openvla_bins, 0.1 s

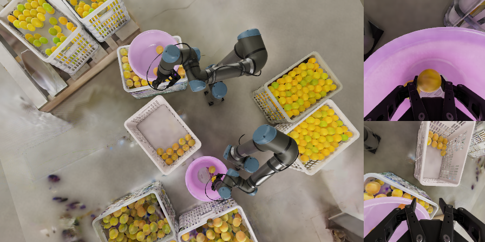R -140 -231 1037, -30 28 91, -61 68 -41, 66. L 275 485 1376, 0 8 100, -48 87 -7, 60. Camera 1473, 1 -8 -100

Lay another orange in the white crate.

133 123 126 128 128 133 194 128 128 128 128 128 128 60
